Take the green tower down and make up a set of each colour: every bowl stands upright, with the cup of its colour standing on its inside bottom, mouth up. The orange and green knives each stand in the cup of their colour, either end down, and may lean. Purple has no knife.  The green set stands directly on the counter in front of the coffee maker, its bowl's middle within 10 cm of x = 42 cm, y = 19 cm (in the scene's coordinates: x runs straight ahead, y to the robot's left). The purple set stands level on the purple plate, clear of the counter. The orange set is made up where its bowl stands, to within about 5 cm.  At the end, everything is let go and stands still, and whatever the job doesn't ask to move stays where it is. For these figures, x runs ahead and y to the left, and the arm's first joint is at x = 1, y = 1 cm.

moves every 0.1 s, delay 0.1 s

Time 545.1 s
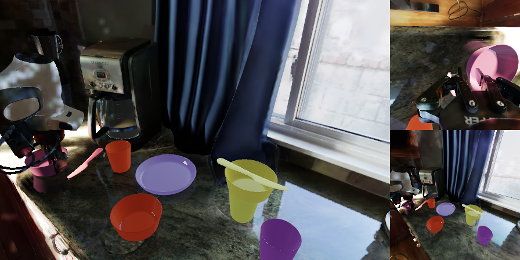C528 R394613402481597516427475563034e394475304

R499499500500499500466
R499500500500499500469
R500500500500500500479
R500500500500500500488
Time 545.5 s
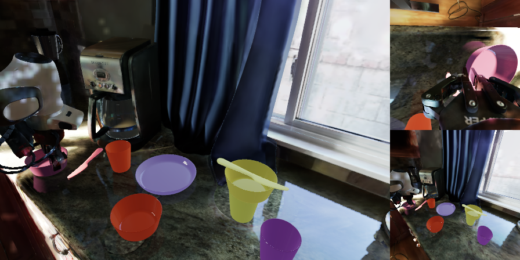C528 R394613402481597516426475563008e394475304

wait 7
R500498499
R500495499
R502487499
R504479499
R509467498
R514458495499499500498
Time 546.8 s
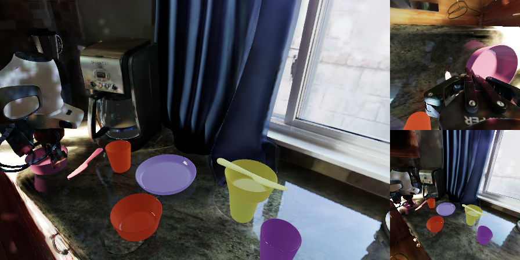C528 R394611403481597517426474562002e394475303

R520451493
R525449492499498499498
R529451489
R531455487499497498498
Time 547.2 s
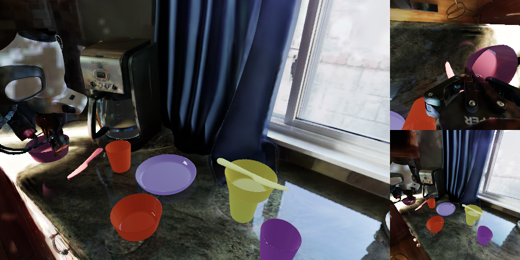C528 R398600404479596517426473562002e391473296

R534463482499497498498
R536469478498497498498
R539479472498497498498
R541485468498497498498
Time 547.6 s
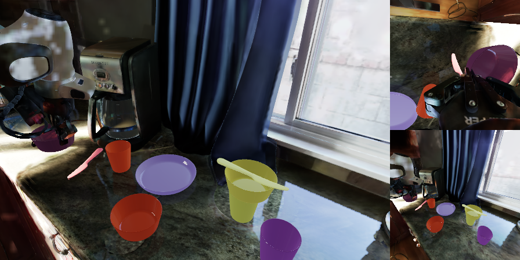C528 R407590401478596518425472560002e390472289

R542490464498497498498
R542493461498497497498
R541494460498497497498
R540494460497497497498
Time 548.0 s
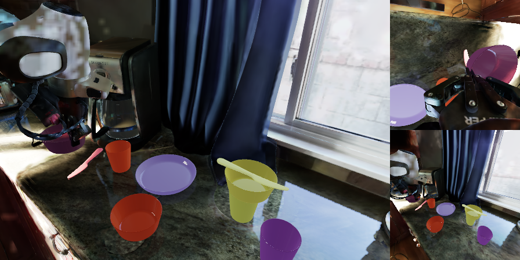C528 R419588395478596518424472559002e390472286

R541494464497497497498
R543494468498497498498
R545494474498497498498
R547494479498497498498
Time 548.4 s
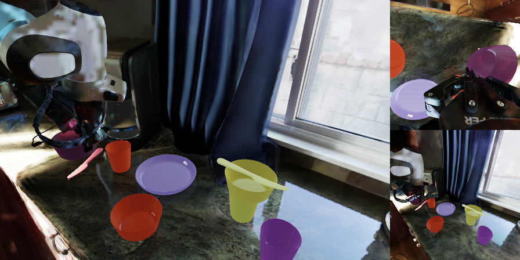C528 R431587388478596517423472557002e391472284

R549493484497497498498
R551494489497497499498
R551496493496497499498
R552497496496497499498
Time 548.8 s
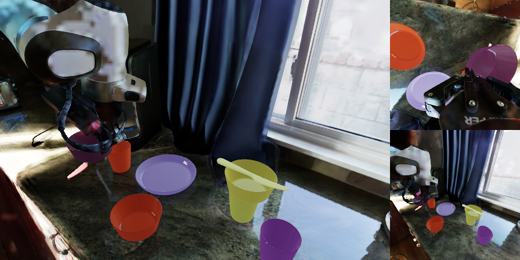C528 R444586384479596518421472555002e393472285

R551498502496497499498
R550498506496497500498
R549498511496497500498
R550498515496497500498
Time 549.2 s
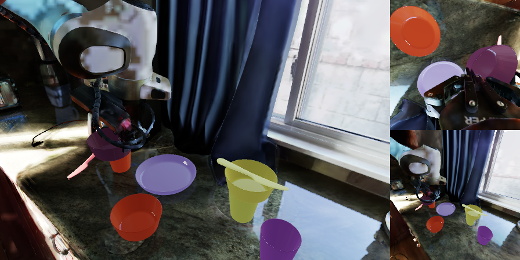C528 R457585386479596518421473554002e399473291

R550498517496496500498
R550499517496496500498
R549502515496497500498
R547506513496497500498
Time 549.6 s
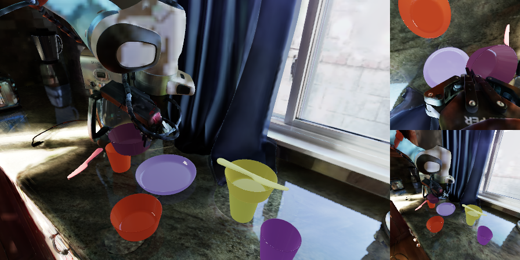C528 R469584392479596517419473552002e407476299

R544515508496497500498
R540522504496497500498
R535528499496497500498
R530528497496497500498
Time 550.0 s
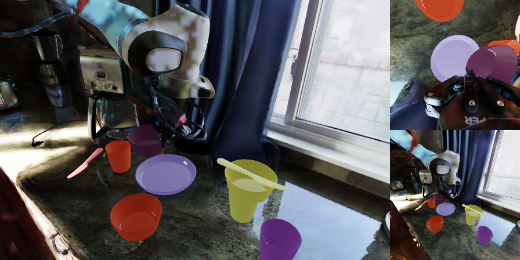C528 R480589396478596516418473551002e415480307

R526525496497497499498
R520515497498498499498
R518512497
R516509497
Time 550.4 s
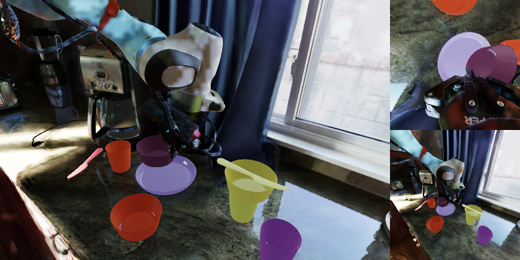C528 R485597395476596514418473550002e421484312

R516508497
R515508497
R514508498
R512506498
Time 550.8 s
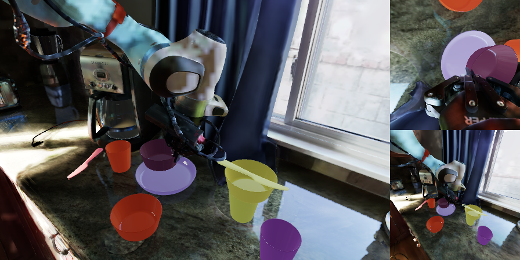C528 R487600395477596514417473549002e422485313

R512505498
R512505498499499498498
R513505498
R512503497
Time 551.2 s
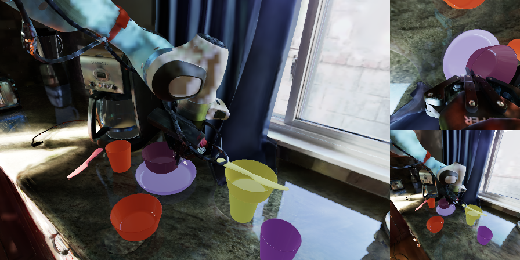C528 R488602395477596514417473549002e423486314

R510502497
R509500497
R509499497
R509498497
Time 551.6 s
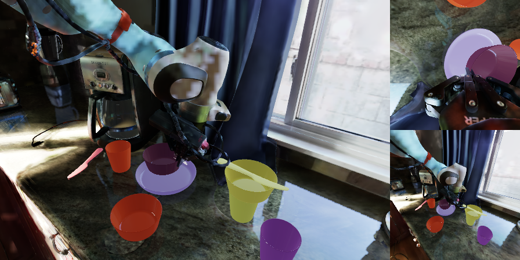C528 R489603395477596513417473549002e424487315

R509498497
R507499497
R505500497
R502501498
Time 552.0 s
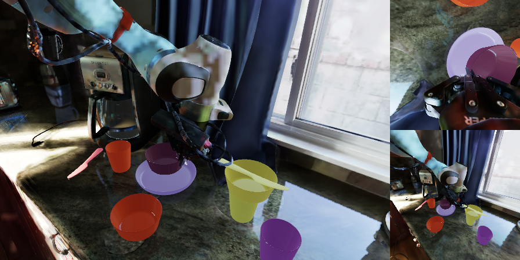C528 R491603395478597513417474549002e424487314

hold
hold
hold
R498499501
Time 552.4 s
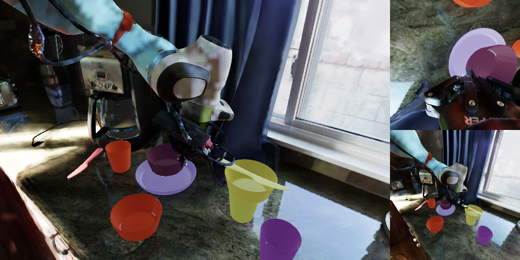C528 R492603394478597513416475549002e425487315

R498499501
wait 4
R499507499
R498512500
R498516500
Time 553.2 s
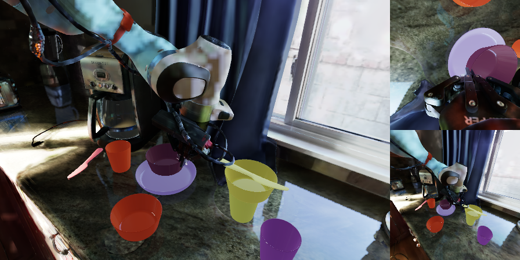C528 R491603394478597513416475548002e425487315

R499518500
R499517500
R499515499
R498511499
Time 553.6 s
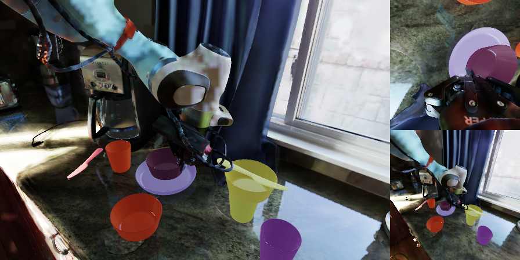C528 R491608394478597512416475549002e426488316

R498510499
R498510499
R498509499
R498508499
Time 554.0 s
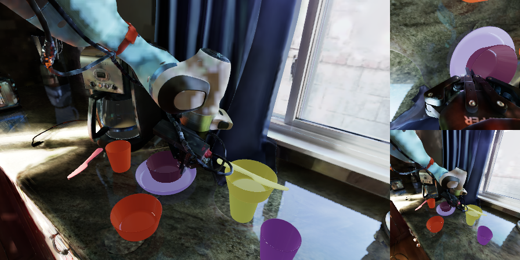C528 R491610395478597512416475549002e427489317

R497507499
R497505499
R497504499
R497503499
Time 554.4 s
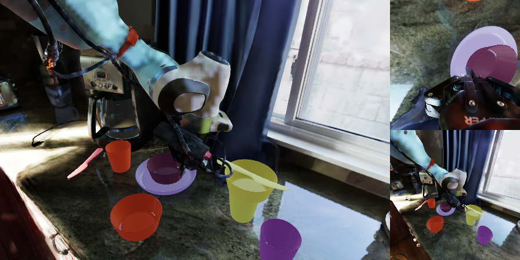C528 R491611395478597511416475549002e427490317

R498503499
R497502499501500500524
R497501499501500500524
R497500499501500501522
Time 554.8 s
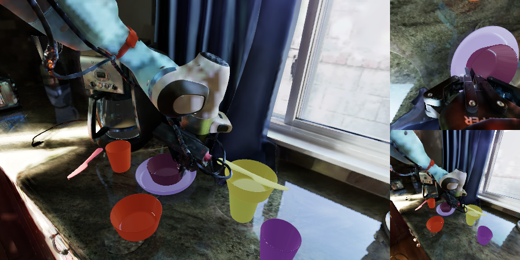C528 R491612394479597512416476549009e427490317

R498499500501500501513
R499497500
R500497500
R500497500
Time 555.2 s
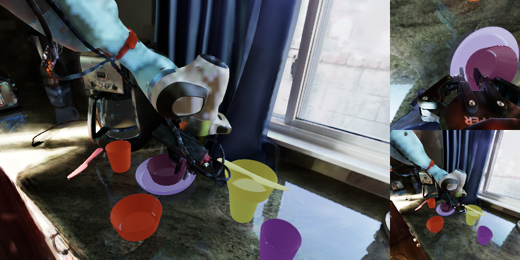C528 R491613394478597512417475549027e427490317

R500497499
R499498499
hold
hold
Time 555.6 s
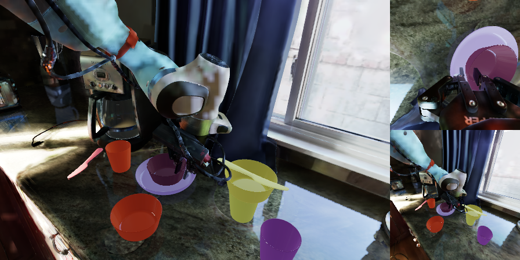C528 R491612395478597513417475549027e427489317

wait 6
R501495500
R502491499
R504482497500497500500
R507474495499495499500
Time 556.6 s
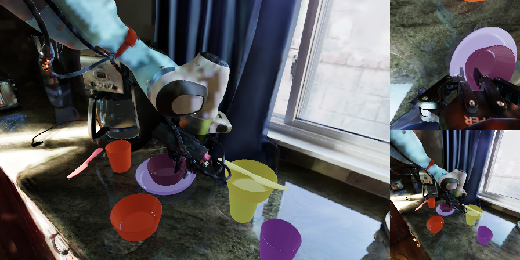C528 R491611394478597513417474549027e427489316

R511464493499490498500
R514458491498485497500
R517455489497480496500
R519455488496476495500
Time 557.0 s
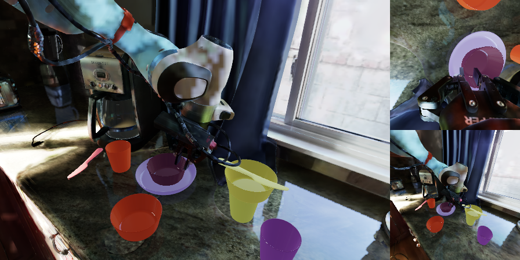C528 R492601393477597512412475540027e425486313

R520457488496474494500
R521458489496473493500
R522460489496472493500
R522461488497472493500
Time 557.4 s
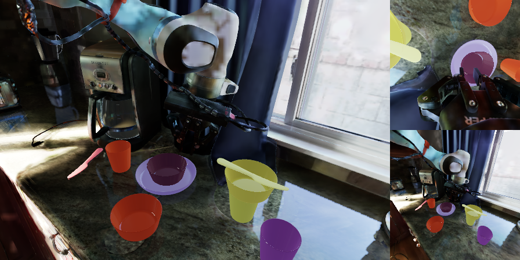C528 R495587389480598506403479516027e423484311

R526467485497472493500
R530473483498472494500
R536481479498472494510
R540488476498472494510
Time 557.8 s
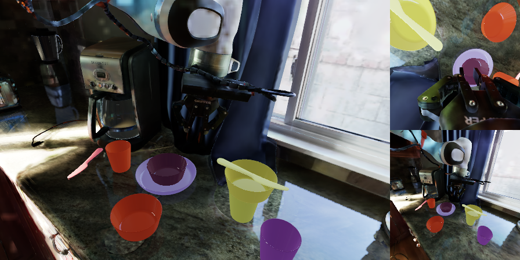C528 R501577385485599501402485488028e422483309

R543492474499472493507
R544495474499472494500
R545495475500472494500
R545496477500473493500
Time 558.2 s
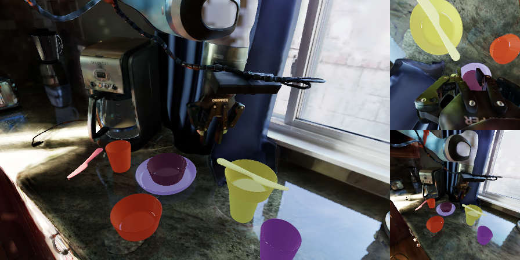C528 R511574376490599499409490461037e423483307

R536498485500480494500
R534501489500482494500
R532504491500482494500
R532505492500482494500
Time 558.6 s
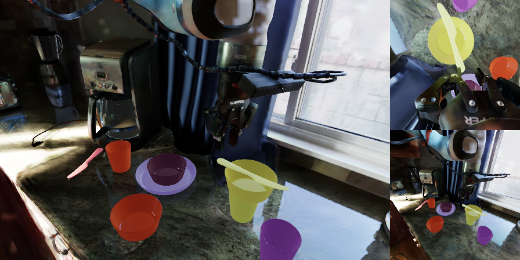C528 R519572369493600499419494442037e425483305

R527506495500487495500
R525509496499489496500
R523511498499490496500
R522512499499491496500
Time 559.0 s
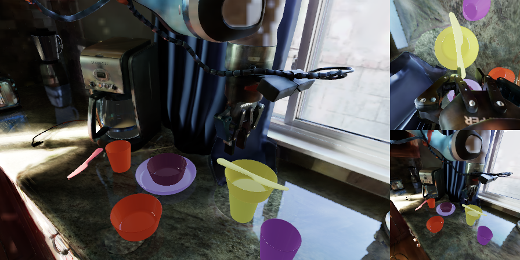C528 R523573366495600500427496431037e426483304

R522511499500491496500
R520511499500492496500
R519511500500493496500
R517513501500494496500
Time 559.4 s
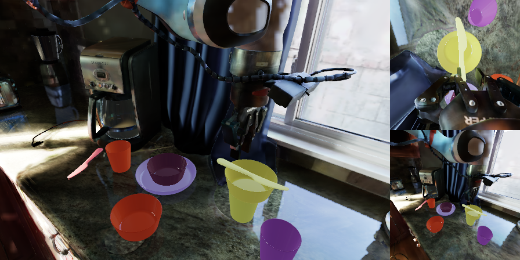C528 R526574365497600500433498425037e427484304

R514513502499494496500
R512511503499496497500
R511509503499497497500
R511507503499498497500
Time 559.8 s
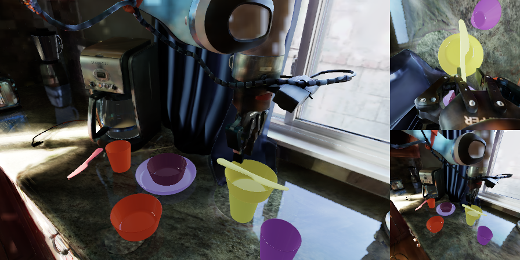C528 R527576364497600501437499423037e427484304

R511506503499499497500
R511506503499499497500
R510506502
R507505502
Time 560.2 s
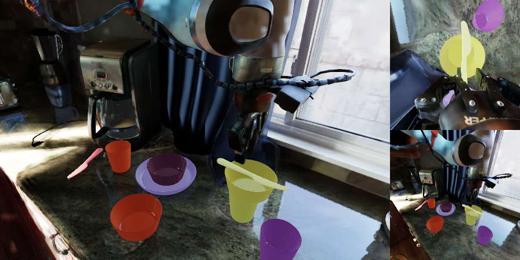C528 R529577365499600501438500422037e428484304

R505502501
R503499501
R502497501
R502497501
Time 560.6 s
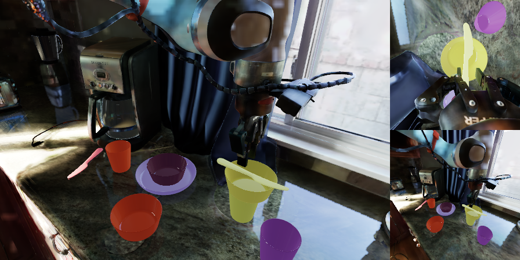C528 R530578365500600500438500421037e429485305

R501498501
hold
hold
hold
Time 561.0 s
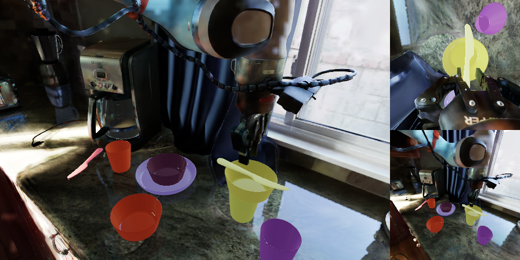C528 R530577365501600500438501421037e429485305

hold
R498500499
R498499499
R498499499
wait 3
